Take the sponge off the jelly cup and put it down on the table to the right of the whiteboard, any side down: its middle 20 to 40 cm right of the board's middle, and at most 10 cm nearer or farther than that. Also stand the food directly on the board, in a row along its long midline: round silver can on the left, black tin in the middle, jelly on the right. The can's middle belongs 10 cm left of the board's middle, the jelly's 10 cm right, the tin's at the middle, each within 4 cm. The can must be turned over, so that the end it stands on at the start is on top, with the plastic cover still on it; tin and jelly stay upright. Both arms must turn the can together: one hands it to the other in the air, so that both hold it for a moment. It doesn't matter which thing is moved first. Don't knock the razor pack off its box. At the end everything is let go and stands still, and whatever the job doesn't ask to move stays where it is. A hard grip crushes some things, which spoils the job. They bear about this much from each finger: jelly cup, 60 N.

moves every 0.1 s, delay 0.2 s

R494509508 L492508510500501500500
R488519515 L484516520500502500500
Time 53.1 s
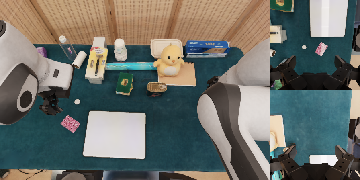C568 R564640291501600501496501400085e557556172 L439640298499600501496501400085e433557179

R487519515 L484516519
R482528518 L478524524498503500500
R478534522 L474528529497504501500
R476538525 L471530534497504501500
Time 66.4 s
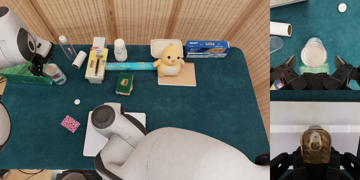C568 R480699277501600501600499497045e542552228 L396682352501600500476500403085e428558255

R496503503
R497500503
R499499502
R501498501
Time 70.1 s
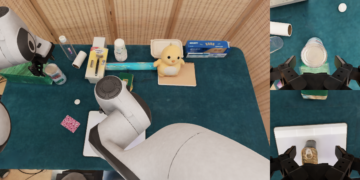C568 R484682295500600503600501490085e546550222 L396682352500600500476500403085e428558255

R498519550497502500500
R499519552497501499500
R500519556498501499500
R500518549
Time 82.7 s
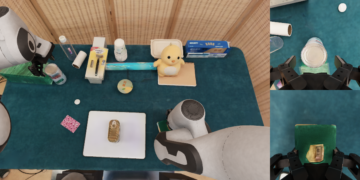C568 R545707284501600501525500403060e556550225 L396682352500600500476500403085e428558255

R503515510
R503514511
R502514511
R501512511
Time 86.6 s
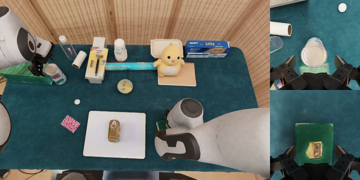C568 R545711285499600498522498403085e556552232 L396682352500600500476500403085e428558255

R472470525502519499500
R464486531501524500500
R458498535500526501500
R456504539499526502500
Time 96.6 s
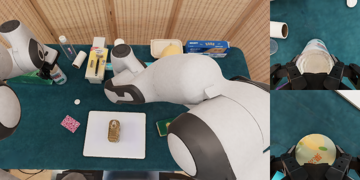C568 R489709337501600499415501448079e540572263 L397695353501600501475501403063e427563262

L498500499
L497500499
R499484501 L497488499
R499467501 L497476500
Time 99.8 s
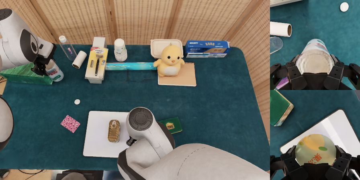C568 R505701276501600501443501418079e547550219 L397684352500600500476500403063e428559256

R493515505
R493514505
R494513506
R494510507
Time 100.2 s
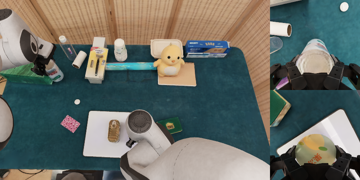C568 R505704275501600501443502418079e547550223 L397684352500600500476500403063e428559256

R494507508
R494505508
R494503509
R493503509
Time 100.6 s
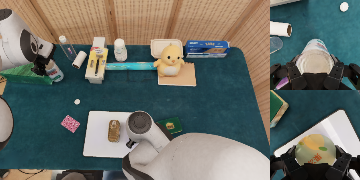C568 R505706274501600501443501418079e546551226 L397684352500600500476500403063e428559256

R493503509
R494503508
R495503506
R497503504
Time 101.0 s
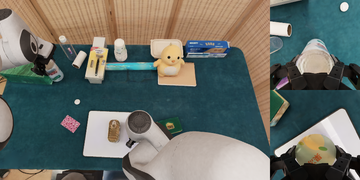C568 R504706275501600501444501417079e546551227 L397684352500600500476500403063e428559256

R498502501
hold
hold
R502498498
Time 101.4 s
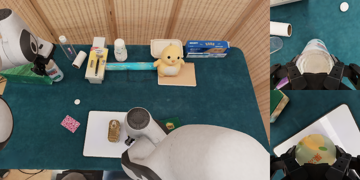C568 R503708277500600500444500417079e546552230 L397684352500600500476500403063e428559256

R502498498
R502498498
R502498498
R502498498
R502498498
R502498498
R502498498500500499514
R502498498500500499506
R501498498500500499506
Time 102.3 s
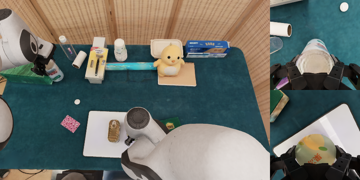C568 R503708277500600500444500417079e546552230 L397684352500600500476500403063e428559256

R501498499
R500497500
R499497500
R499498500
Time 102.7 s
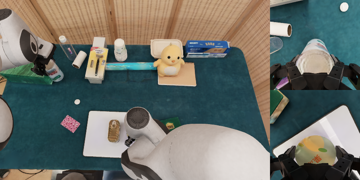C568 R504708276501600499444500417085e546552230 L397684352500600500476500403063e428559256

hold
hold
hold
hold
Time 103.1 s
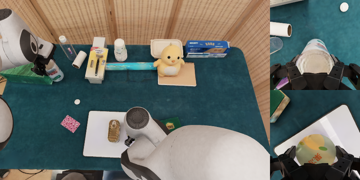C568 R503707277501600500444500417085e546552228 L397684352500600500476500403063e428559256

R502487498 L501486499
R503473497 L502471497
R501462499502498504500 L508461490500500495490
R499455503504496508500 L512456484500500490490
R495456506507494514500 L517462478500500484490
R491460507508493519500 L519470473500501480490
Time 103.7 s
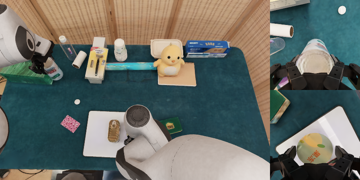C568 R503702276499600499443498418085e547550221 L398678352503600500476501403063e428557252

R489464509508492522500 L521479469499501478490
R487468511508492524500 L523484467499500477490
R487470513509492524500 L524486467499500477490
R486471514509492524500 L525485468499500477490
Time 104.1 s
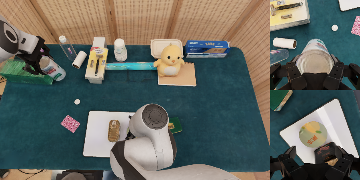C568 R500691278483599504448495415085e552548207 L403668346521598501476506403063e427553244

R486471514509492523500 L526484468499500477490
R485470515509493524500 L525483468499499477490
R483468516509493524500 L524482468499499477490
R481466517509493525500 L523482468499499476490
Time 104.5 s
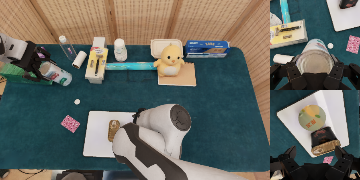C568 R495681281456590509459489410085e561548204 L412663335547588501478513403063e426552238

R481465519509493525500 L523482467499499476490
R481465520509493525500 L523482468499499476490
R482466521509493525500 L523481468499499476490
R483467521509494525500 L523481468499499475490
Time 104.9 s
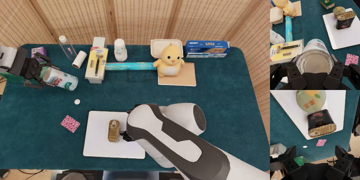C568 R490673283438577510468486406085e567549202 L419659327565576501481518403063e426551234

R484467522510495525500 L523480468499499475490
R486468524510496524500 L523481468498499475490
R487469526510496524500e489498518 L523480468498499475490
R488470528510496524500 L523480468498499475490
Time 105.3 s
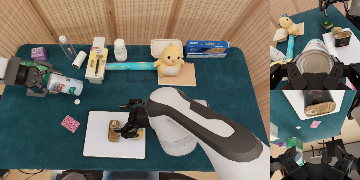C568 R483661285417555507483485403085e571549203 L428653317584555501486523404063e425550231

R489473530510497523500 L523480468498498475490
R491480533509498521500 L522480469498498476490
R495493532507500515500 L515485477498498482490
R495498533506500512500 L513486480497499484490
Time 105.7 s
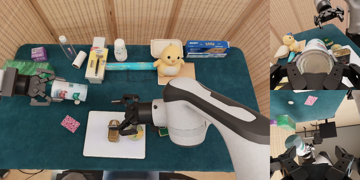C568 R477648286405530502494489401085e571549204 L436648308595533501492527404063e424550230

R496501532506501511500 L511486483497499485490
R496500532506501510500 L510486484497499486490
R497502531506502509500 L508488486497499487490
R499506530505503506500 L504491489497499490490
